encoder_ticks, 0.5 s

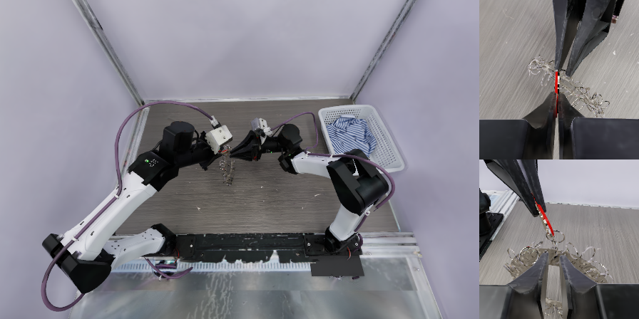R joints 32 103 52 63 -65 11, 277 52 219, -13 99 10, 99 13 -1, 13. L joints -35 63 64 -34 14 23, 254 93 261, 53 -67 -52, -84 -50 -21, 3. Camera -112 15 856, 49 2 -87, 0 -100 -3
2409,3219,2641,2766,1311,2179,13,1651,2760,2775,1666,2205,2311,3

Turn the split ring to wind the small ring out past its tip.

2409,3219,2645,2766,1311,2179,4,1651,2760,2775,1666,2205,2311,0
